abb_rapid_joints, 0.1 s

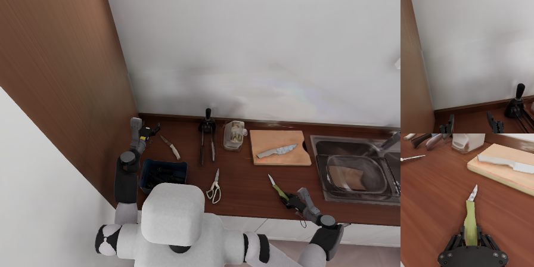R joints -22 48 26 -60 24 -12 69, 336 -513 13, 67 49 -55, 60 -80 1, 24. L joints -10 9 -1 -116 -9 50 -6, 574 218 280, 96 -14 -24, -15 -99 1, 70. Camera -134 -42 1257, 56 0 -83, 5 -100 3
T_ROB_R: MoveAbsJ [-22.4,48.3,26.2,-59.7,23.9,-11.7,68.8], vmax, fine, tool0;
T_ROB_R: g_MoveTo 23.9;
T_ROB_L: MoveAbsJ [-10.3,8.5,-0.5,-116.2,-9.1,49.6,-6.3], vmax, fine, tool0;
T_ROB_L: g_MoveTo 70.4;

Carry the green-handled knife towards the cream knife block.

T_ROB_R: MoveAbsJ [-24.8,48.5,28.2,-62.5,24.1,-9.7,68.8], vmax, fine, tool0;
T_ROB_R: g_MoveTo 0.0;
